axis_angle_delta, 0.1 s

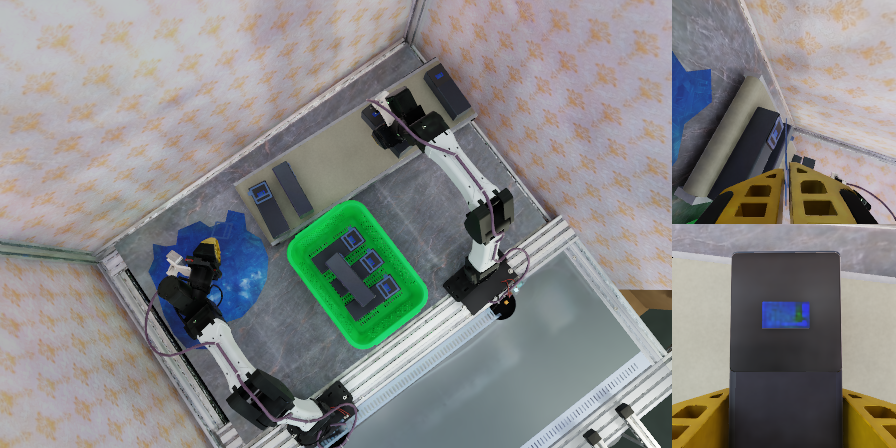R 469 -357 162, 42 0 -91, -2 -100 -1, 55. L 541 205 167, 59 -72 -37, 33 -19 92, 1. Camera 241 35 1424, 10 -9 -99, -66 -75 0

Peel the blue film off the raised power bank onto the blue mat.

right position: -0.3 -3.3 2.0; rotation: -0.07 -0.98 -0.19 3.2; gripper: 1.3
left position: 0.0 3.8 0.6; rotation: 0.63 -0.05 0.77 7.7; gripper: 0.0
